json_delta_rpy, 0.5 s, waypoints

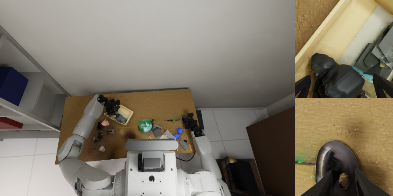R 455 -346 31, 67 11 -74, 16 -99 0, 32. L 565 280 38, -8 -42 -91, -99 -9 13, 89. Camera 67 21 1315, 43 -2 -90, -3 -100 1

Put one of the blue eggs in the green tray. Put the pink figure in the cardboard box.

{"right": {"position": {"x": 20.4, "y": 7.7, "z": 40.1}, "rotation": {"roll": 0.8, "pitch": -4.9, "yaw": 0.1}, "grip": 0.41}, "left": {"position": {"x": -0.4, "y": -1.5, "z": 17.1}, "rotation": {"roll": 0.1, "pitch": -0.1, "yaw": 0.0}, "grip": 0.99}}
